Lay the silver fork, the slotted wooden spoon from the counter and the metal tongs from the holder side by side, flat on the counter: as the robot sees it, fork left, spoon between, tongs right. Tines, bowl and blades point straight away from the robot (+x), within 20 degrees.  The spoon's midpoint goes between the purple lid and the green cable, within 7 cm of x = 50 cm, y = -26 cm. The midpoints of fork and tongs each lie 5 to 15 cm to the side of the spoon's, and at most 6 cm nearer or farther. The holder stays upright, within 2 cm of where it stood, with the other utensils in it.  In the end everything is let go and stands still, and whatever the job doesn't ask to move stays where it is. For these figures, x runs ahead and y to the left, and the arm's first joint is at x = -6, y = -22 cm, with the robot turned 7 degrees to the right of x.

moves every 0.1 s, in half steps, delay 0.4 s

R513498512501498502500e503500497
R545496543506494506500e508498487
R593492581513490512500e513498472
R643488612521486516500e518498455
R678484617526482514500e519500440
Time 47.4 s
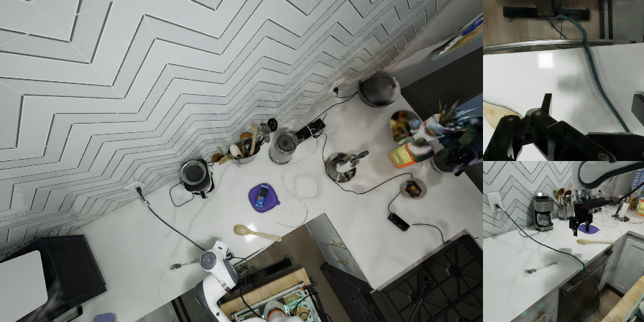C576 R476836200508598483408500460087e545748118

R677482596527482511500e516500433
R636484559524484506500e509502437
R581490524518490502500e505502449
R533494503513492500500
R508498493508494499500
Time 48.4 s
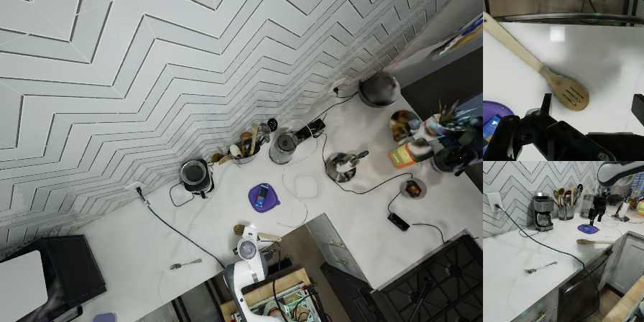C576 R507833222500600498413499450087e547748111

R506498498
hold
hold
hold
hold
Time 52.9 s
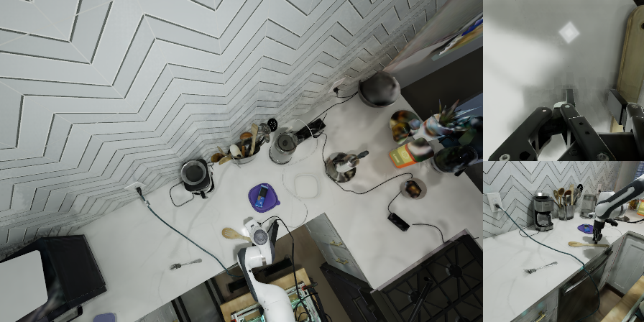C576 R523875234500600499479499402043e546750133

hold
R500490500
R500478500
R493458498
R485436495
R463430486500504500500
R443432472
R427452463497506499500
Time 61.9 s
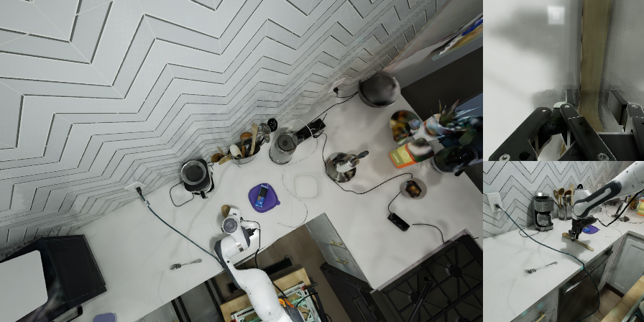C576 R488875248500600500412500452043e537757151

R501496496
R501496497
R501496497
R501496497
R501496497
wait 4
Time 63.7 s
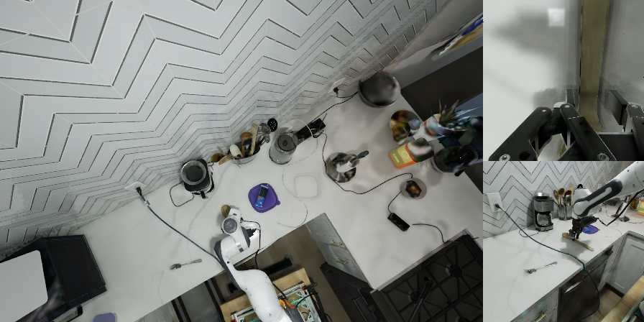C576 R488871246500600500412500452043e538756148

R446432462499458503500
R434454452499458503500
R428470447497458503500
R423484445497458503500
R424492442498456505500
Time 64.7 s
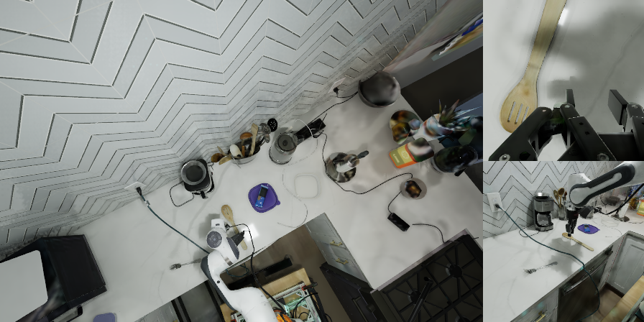C576 R470854232502600501439502421043e537752138

R429494438497458503500
R429494438497458503500
R430494440497458503500
R428492443497456503500
R427492444497456503500
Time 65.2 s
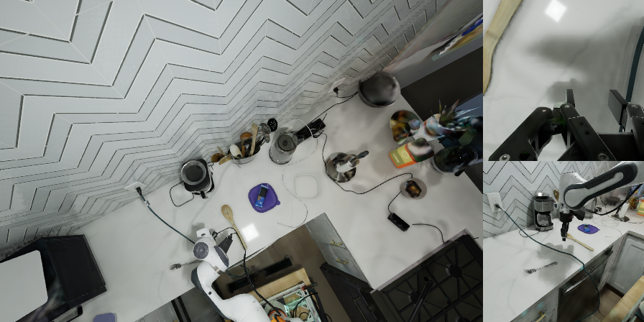C576 R455853219502600501461501408043e535752135

R423490447497456503500
R422490447497458503500
R418492451497458503500
R417494453497458503500
R437498472497468503500
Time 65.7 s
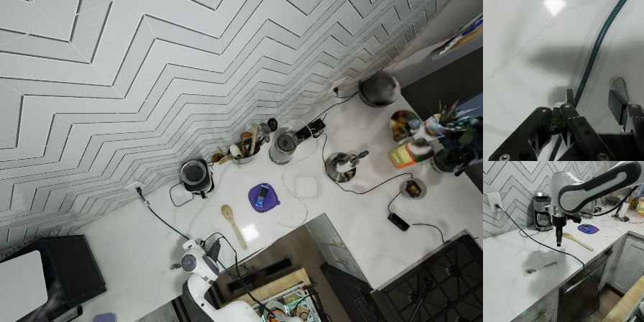C576 R443852206501600501484501401043e533752133

R439502477496470501500
R443502482496470501500
R443502482496472501500
R452502490496478501500
R457502492496480501500
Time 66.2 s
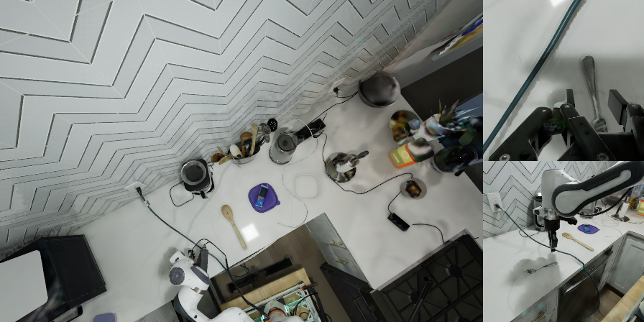C576 R434851197501600501502501400043e531752133

R459502493497482503500
R460502495497482503500
R462502495497484503500
R465502498496486501500
R468502499496486501500
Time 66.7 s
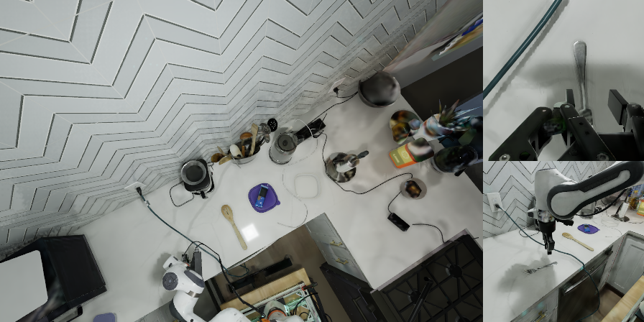C576 R428851192501600501513501401043e529753134

R468502499496486501500
R465502498497484503500
R468502499497486503500
R473502501497490503500
R477502506496492501500
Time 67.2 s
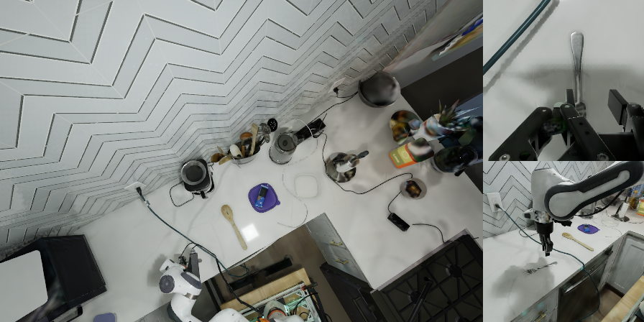C576 R425850190501600501518501402043e528754134

R477502508496492501500
R480502509496492501500
R479504507495492504500
R481504507497494503500
R487504505
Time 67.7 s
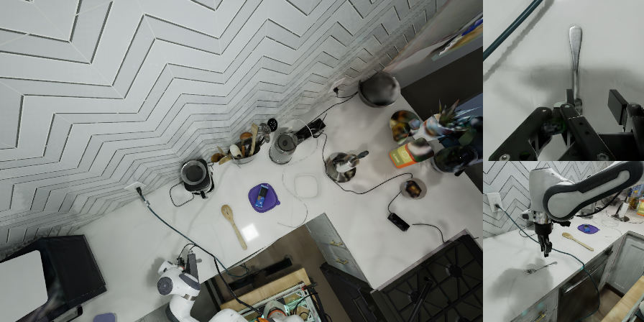C576 R424850189501600502520501402043e527754135

R492502503
R496498499
hold
R501496497
R503498497
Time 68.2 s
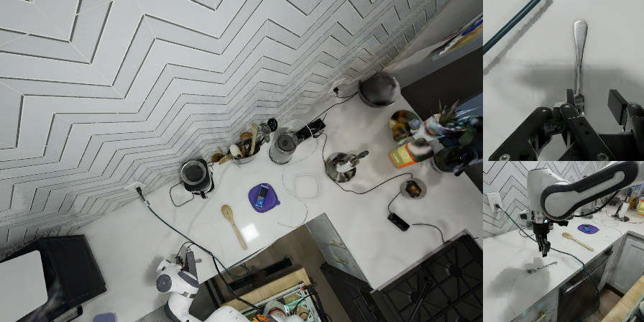C576 R421851190500600500524500403043e526755137

R504500499
R504500499
R504500499
R504500499
R504500499
R504500499
R504510499
R504520499
R502540499
R498558501
R493576505
R490586508
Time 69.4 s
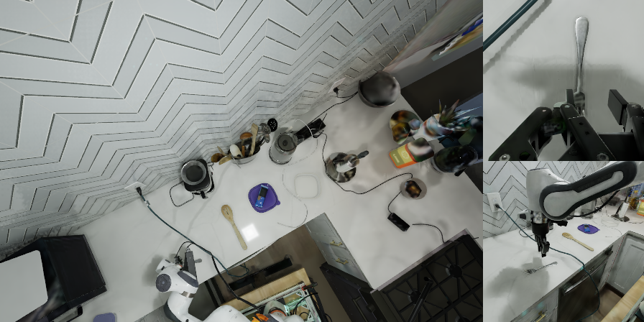C576 R421851190500600500524500403043e525756138

R489570510
R489562510
R489554510
R489542510505504502500
R490540508504504501500
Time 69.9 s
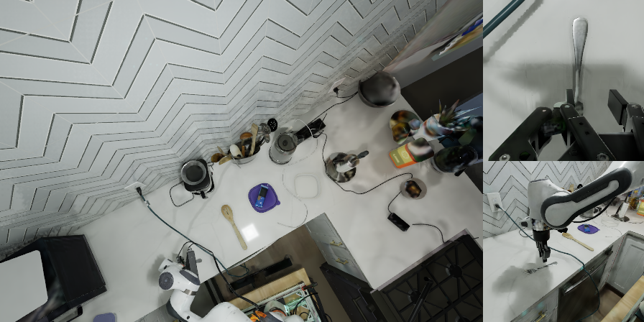C576 R421861189501600498525498403043e524757140

R490538508
R490532508505504502500
R488532509505504502500
R490532508505502502500
R489528506
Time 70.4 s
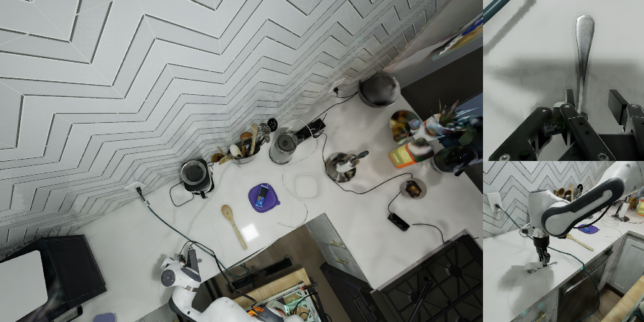C576 R421868189501600498525497403043e522758143

R489528506
R489528506505504502500
R489526506505504502500
R492526507505504502500
R492522507505502502500
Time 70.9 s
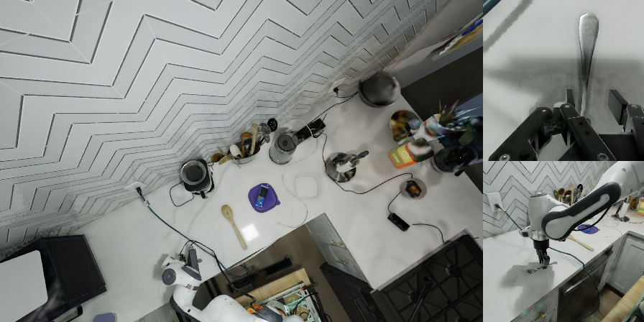C576 R421872189501600497525497403043e521759144

R492518507504502501500
R491514505504502501500
R491512505505502502500
R491512505505502502500
R492512507505502502500
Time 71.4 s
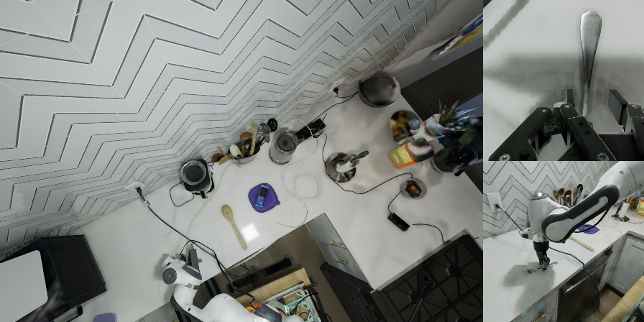C576 R421874190500600497524497403043e521760145

R493512505
R494508502
R498504501
hold
hold
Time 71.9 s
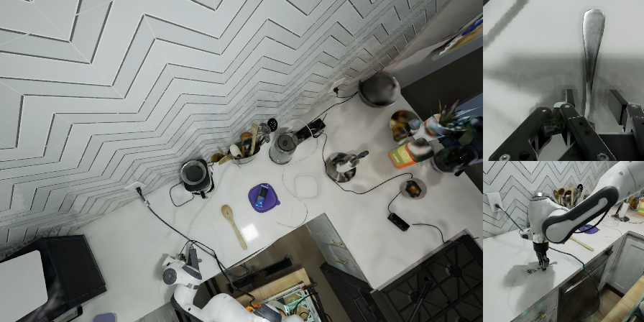C576 R420875190500600499524499403043e520760145

hold
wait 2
R502498499502500499460
R502498499502500499460
R502498499500500500460
R502498499499500498469
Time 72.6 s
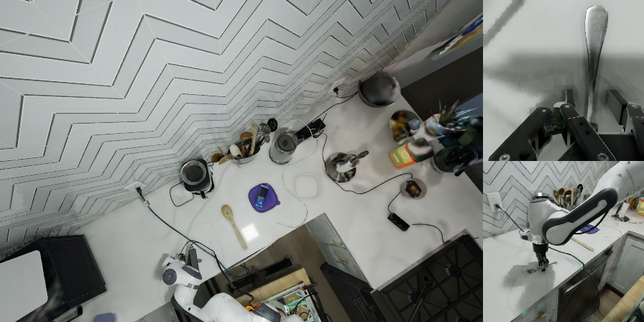C576 R419875190499600499523500403042e520761145

R501500497499500498479
R503500497499500498488
R503500497499500498492
R504500499499500498493
R504500499499500498493
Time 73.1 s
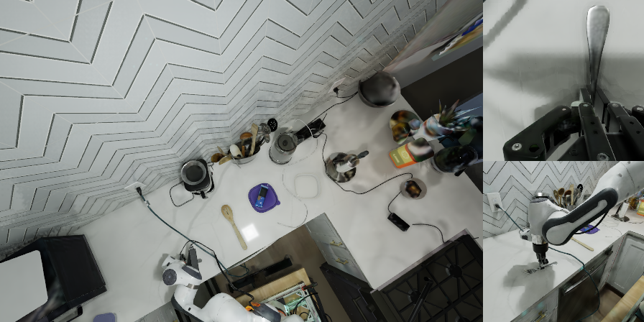C576 R419875191499600500523500403007e520760145

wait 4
R504488499
R504476499
R500454500
R496434501
R492416501
R489406498
R488412496
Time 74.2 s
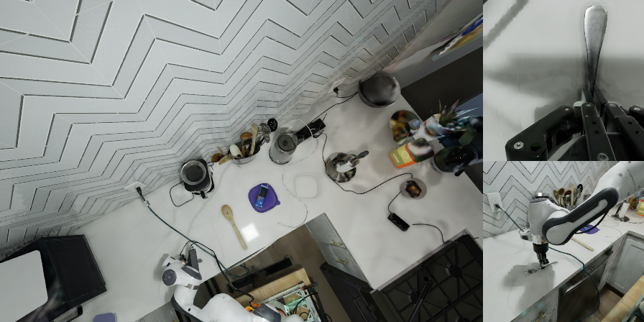C576 R421873190501600500523500403007e521760144

R488424496496498506493
R488448496495498504493
R489470498493496505493
R489484498493496505493
R487490498493496505493
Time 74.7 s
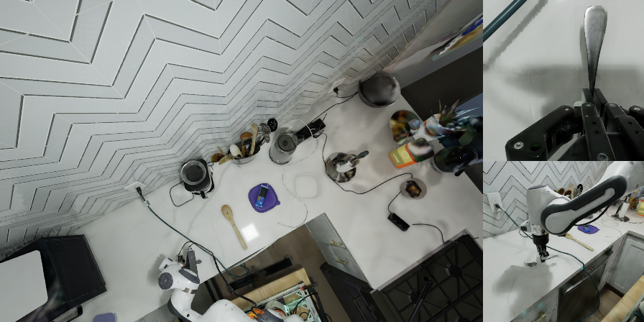C576 R421861191502600502522502402007e523757141

R487490498493496505493
R487490498493496505493
R487490500495496504493
R490494502
R494498502
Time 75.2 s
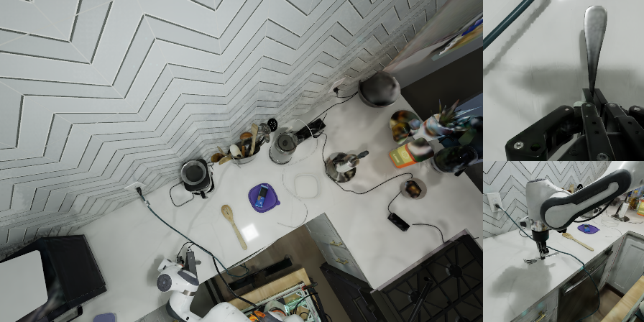C576 R421858190502600502521501402007e524757139

R496502501
R496504501
R498504501
hold
hold
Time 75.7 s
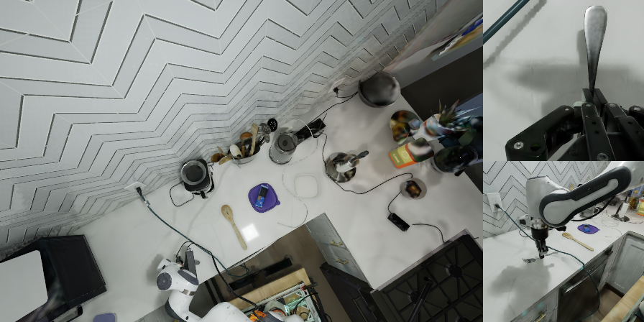C576 R420857190500600500523500403007e524757140

hold
hold
hold
R503488501500506500493
R506478504500510500493
